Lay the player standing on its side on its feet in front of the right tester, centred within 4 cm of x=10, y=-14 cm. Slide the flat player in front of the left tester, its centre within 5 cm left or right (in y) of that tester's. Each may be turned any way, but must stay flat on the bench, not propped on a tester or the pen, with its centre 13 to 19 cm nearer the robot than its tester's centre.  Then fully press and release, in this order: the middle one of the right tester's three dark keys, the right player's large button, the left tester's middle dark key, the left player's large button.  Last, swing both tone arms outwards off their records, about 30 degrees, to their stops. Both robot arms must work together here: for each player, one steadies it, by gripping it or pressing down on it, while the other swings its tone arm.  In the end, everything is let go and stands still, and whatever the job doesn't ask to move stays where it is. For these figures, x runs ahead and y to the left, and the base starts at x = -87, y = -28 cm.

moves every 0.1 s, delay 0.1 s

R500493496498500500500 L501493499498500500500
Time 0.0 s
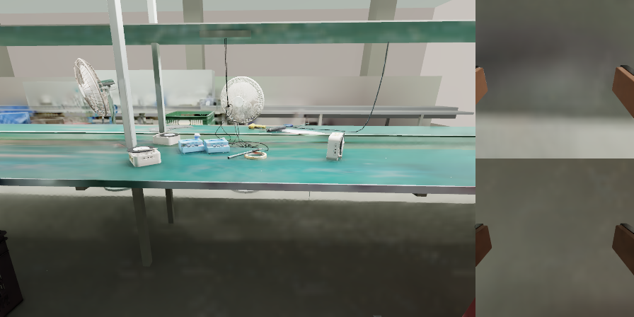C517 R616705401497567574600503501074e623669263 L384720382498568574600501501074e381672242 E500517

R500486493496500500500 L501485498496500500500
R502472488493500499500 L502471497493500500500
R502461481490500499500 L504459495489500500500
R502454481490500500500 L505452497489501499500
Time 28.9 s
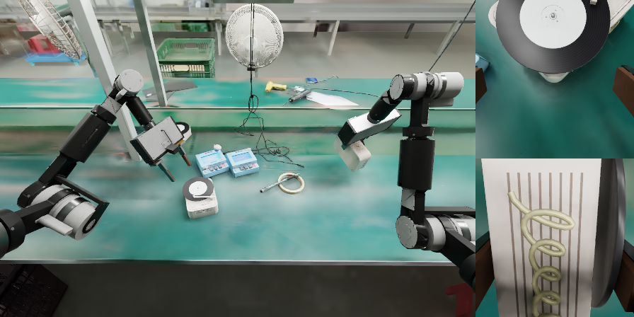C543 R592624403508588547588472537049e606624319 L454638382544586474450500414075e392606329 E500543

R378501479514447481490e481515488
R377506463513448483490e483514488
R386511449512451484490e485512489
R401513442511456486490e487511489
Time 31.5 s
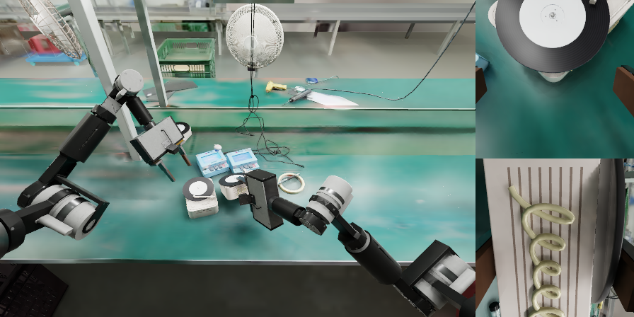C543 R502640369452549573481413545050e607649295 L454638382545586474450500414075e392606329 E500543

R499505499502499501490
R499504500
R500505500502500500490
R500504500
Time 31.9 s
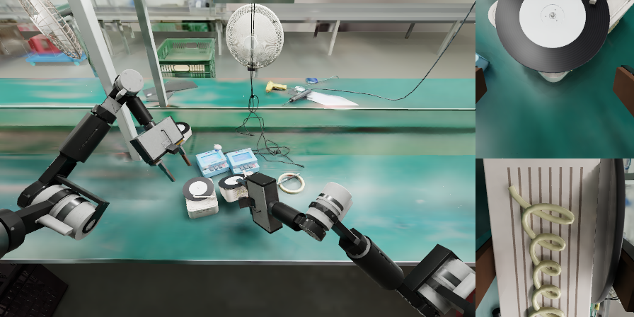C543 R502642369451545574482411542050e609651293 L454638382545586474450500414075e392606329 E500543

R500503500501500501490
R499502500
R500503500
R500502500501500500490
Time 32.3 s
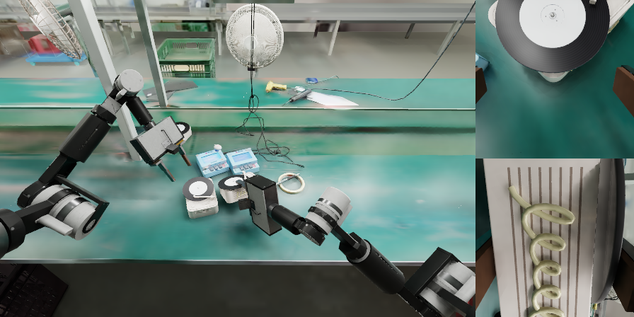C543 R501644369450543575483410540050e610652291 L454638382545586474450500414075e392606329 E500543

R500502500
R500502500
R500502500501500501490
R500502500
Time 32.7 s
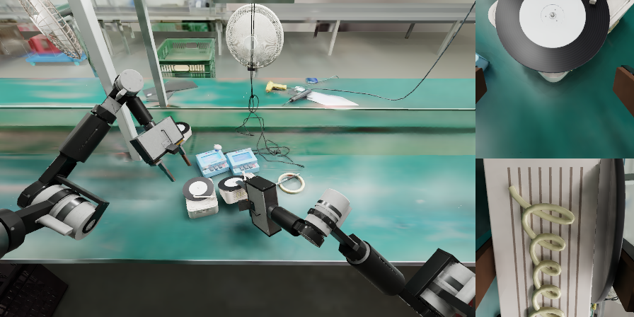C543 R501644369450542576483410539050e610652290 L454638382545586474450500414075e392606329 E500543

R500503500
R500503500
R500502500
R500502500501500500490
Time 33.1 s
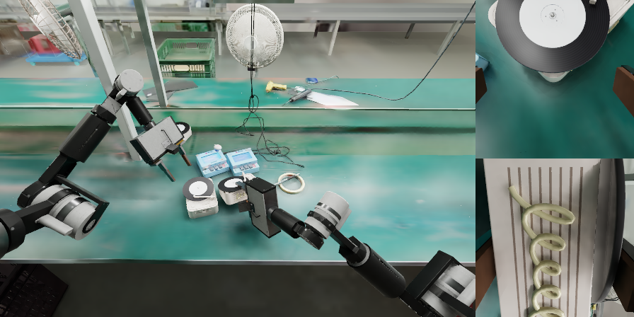C543 R501645369450541576484409539050e611653289 L454638382545586474450500414075e392606329 E500543

R500502500
hold
hold
hold
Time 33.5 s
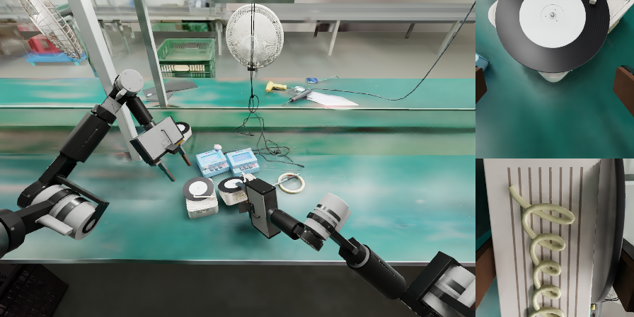C543 R501646369450541576483409538050e611653289 L454638382545586474450500414075e392606329 E500543

hold
R500501500 L500500500499500500492
R500502500 L500500500499500500492
L500499500500500500485
R500502500 L500500500500500500485
R500502500 L499500500500500500485
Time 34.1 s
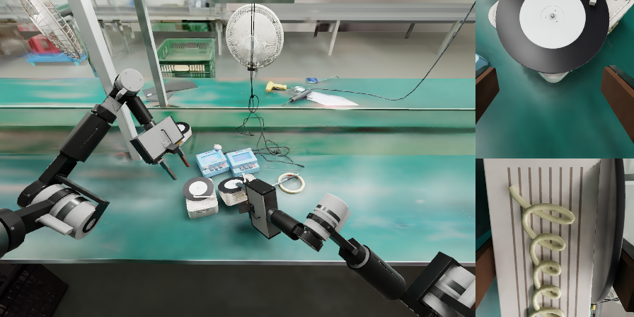C543 R501647369450541576484409538050e611653288 L454638382545586474450500414058e392606329 E500543

L499500500500500500485
R500502500 L500500500500500500485
R500503500 L500500500500500500485
L500500500500500500485
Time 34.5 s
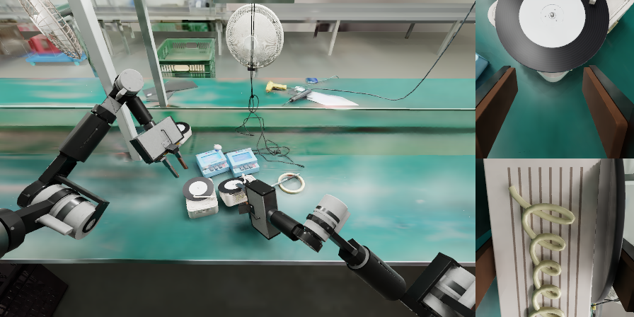C543 R501648369450541576484409538050e612654288 L454638382545586474450500414035e392606329 E500543

R500501500 L500500500500500500485
R500502500 L500500500500500500485
L500500500500500500487
R500502500 L500500500500500500490
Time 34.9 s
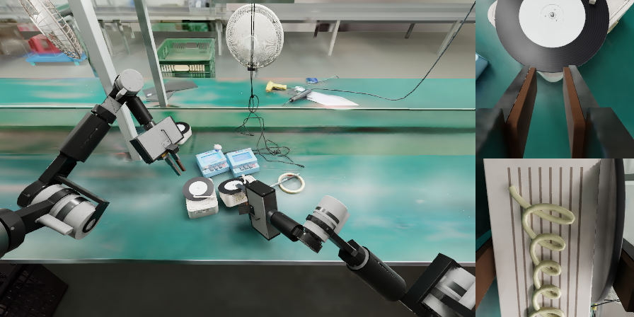C543 R501648369450541576484409538050e612654288 L454638382545586474450500414013e392606329 E500543

R500503500 L500499500500500500492
R500502500 L500499500500500500496
R500500500
hold
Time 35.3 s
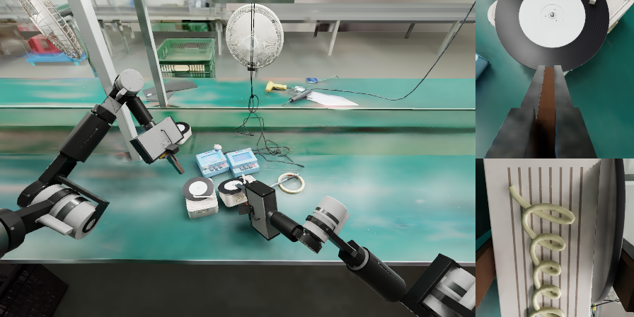C543 R501648369449540576484409537050e612654288 L454638382545586474450500414000e392606329 E500543

R500500500
R500499500
R499498501
R499498501
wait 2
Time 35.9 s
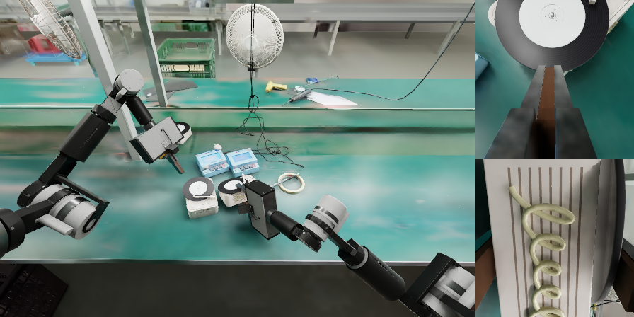C543 R501648369450541576484409538050e611654288 L454638382545586474450500414000e392606329 E500543

hold
R500499500500500500526
R500499500500500500526
R500500500500500500510
hold
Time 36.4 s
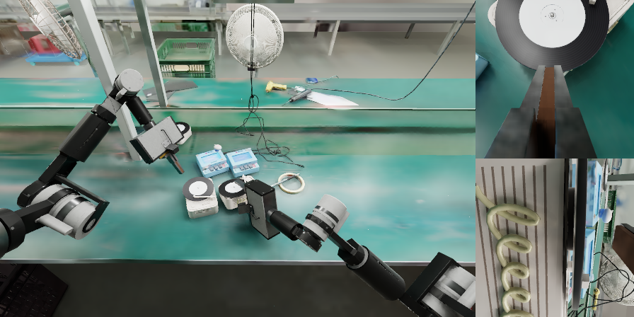C543 R501648369450541576484409538074e611654288 L454638382545586474450500414000e392606329 E500543

hold
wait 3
R500500498
R501501496
R503503493
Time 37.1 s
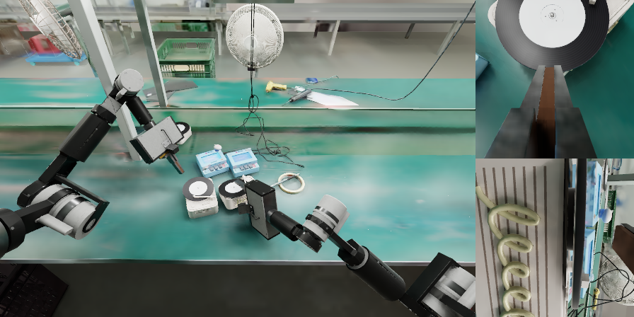C543 R501648369450541576484409538074e612654288 L454638382545586474450500414000e392606329 E500543

R504504491
R504502489
R505501487
R504501491
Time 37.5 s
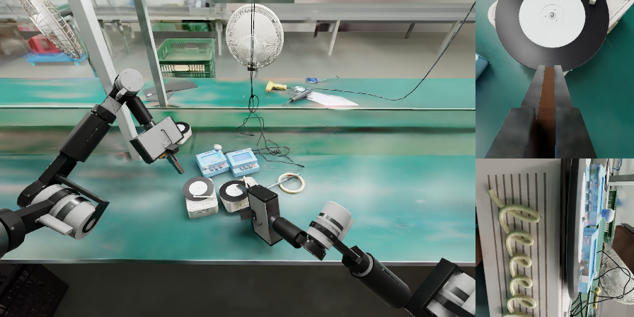C543 R503649364450541576484409538074e613655285 L454638382545586474450500414000e392606329 E500543

R504499491
R504496489
R503496491
R504488491
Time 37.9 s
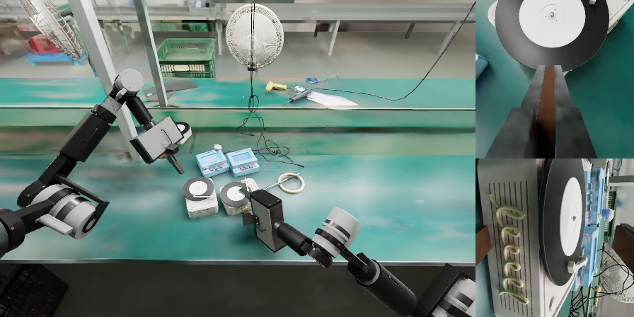C543 R504648360450541576483409538074e614656283 L454638382545586474450500414000e392606329 E500543

R505479490
R502472494499502502500
R500469498497503503500e478498504
R499471501494506505500
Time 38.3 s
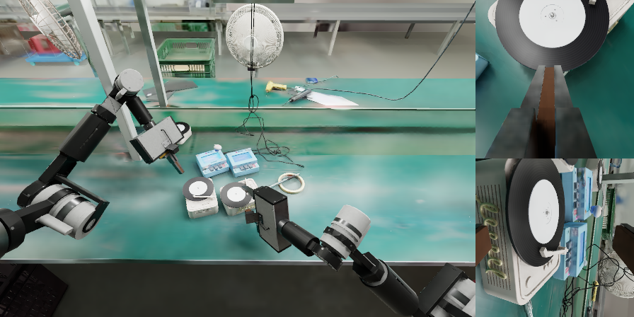C543 R506639357451542577485410540074e610656284 L454638382545586474450500414000e392606329 E500543

R498474504492509507500
R496475505491510508500
R496477506490510508500
R496478506490510507500
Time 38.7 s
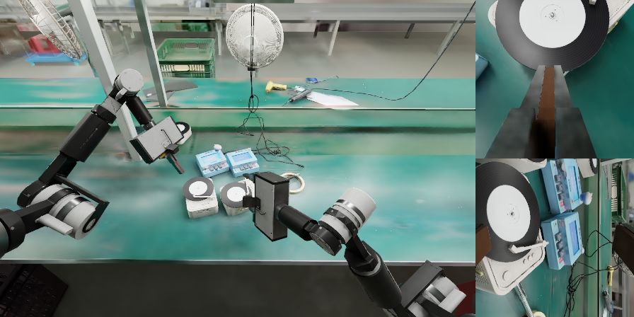C543 R506630358457547577498414551074e597654286 L454638382545586474450500414000e392606329 E500543

R496479505490509507500
R496484504494506506500
R498490503497504504500e493489513
R499496501498502501500e500492512
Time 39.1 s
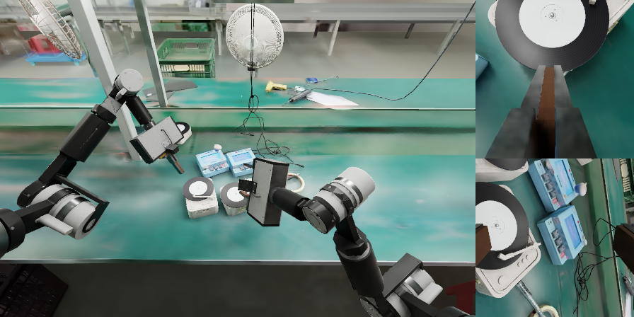C543 R505621360462553576515423562074e583648289 L454638382545586474450500414000e392606329 E500543

R500498501
hold
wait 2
R500501503499501501500e499499501
R500506511495504504500e499496505
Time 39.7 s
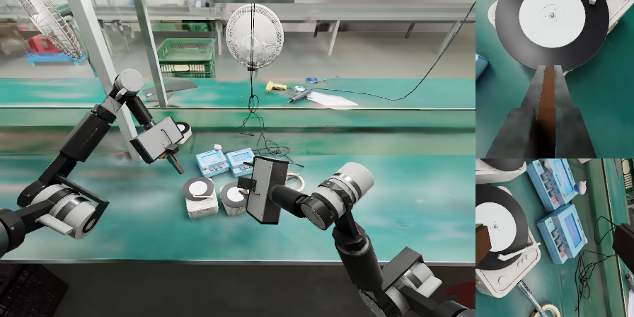C543 R505621361463554575516424563074e583647291 L454638382545586474450500414000e392606329 E500543

R500512521490508507500e498492511
R502517530486511509500e498487515
R503520535483514511500e497484519
R504522538480518513500e497481521
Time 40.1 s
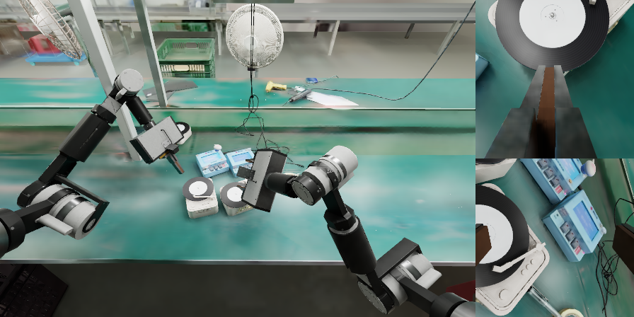C543 R505627371466563570534439572074e582643297 L454638382545586474450500414000e392606329 E500543

R505523538479520514500e497479522
R506523536478521515500e497478522
R507522533478523515500e497477521
R507519529479523514500e497477520
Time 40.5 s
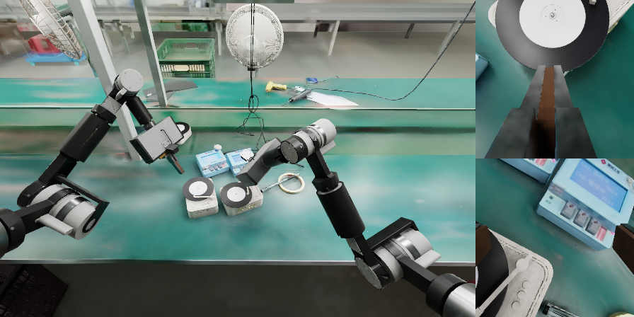C543 R507638388471578556567475570075e581634306 L454638382545586474450500414000e392606329 E500543

R505516523480521513500e498478518
R504513518482519511500e498480516
R503510513485517509500e498483512
R502507508489513507500e499488509
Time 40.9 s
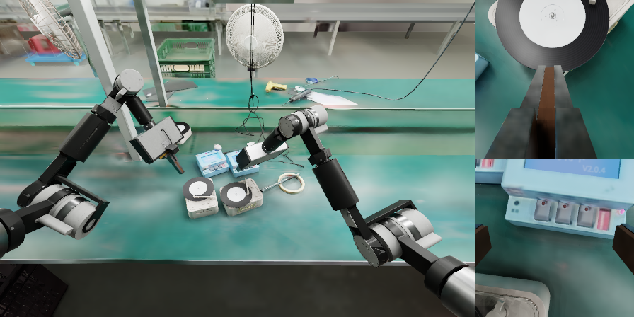C543 R509646397471587540588508547075e580625313 L454638382545586474450500414000e392606329 E500543

R501503505494507504500e500493505
R501501502498502501500e499497502
hold
hold
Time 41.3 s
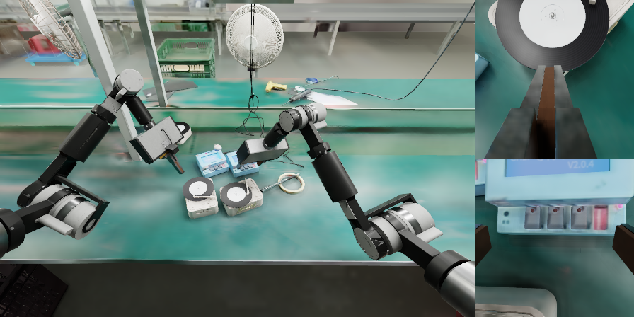C543 R510647399470588536591516538075e579622315 L454638382545586474450500414000e392606329 E500543

hold
hold
R499500500500500500460
R499501501500500500460
R499501501500500500460
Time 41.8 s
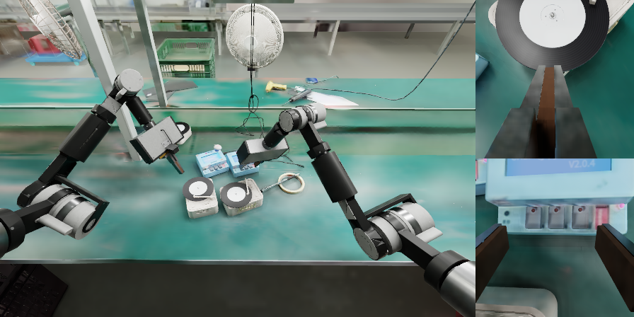C543 R510647399470588536591516538046e579622315 L454638382545586474450500414000e392606329 E500543

R499501501500500500461
R499501501500500500478
R499501501
R499501501
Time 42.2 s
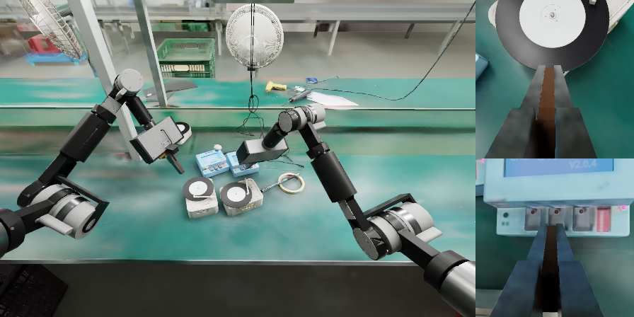C543 R509648399470588536591516538000e579622315 L454638382545586474450500414000e392606329 E500543

R499502501
hold
R499501501
R499502501
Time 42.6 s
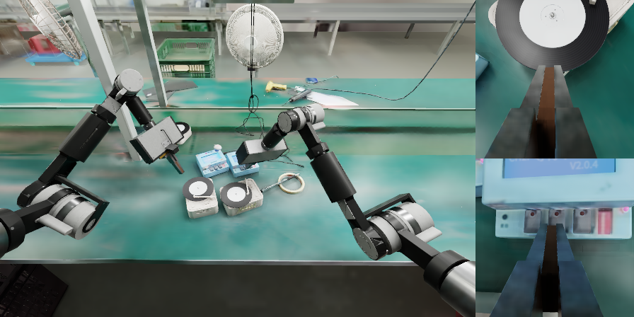C543 R509649399470588536591516538000e579622315 L454638382545586474450500414000e392606329 E500543

hold
R499501501
R499502501
R499501501
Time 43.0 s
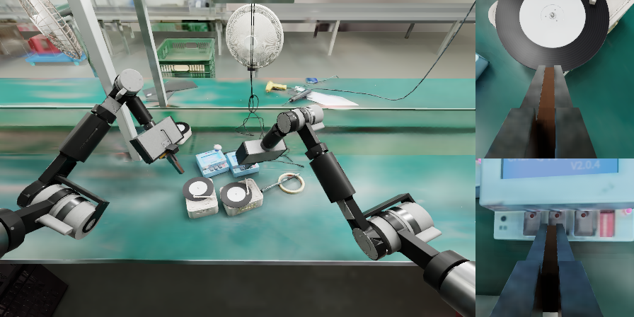C543 R509649400470588536591516538000e579622315 L454638382545586474450500414000e392606329 E500543

R499501501
R499502500500499500500
hold
R500502500
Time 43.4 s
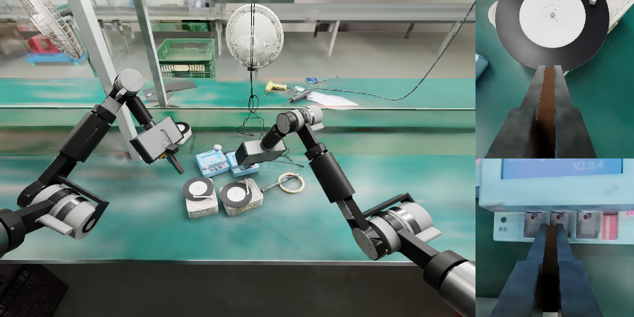C543 R508650400469588536591516538000e579622315 L454638382545586474450500414000e392606329 E500543

R500502501
R500502500
hold
R500502500
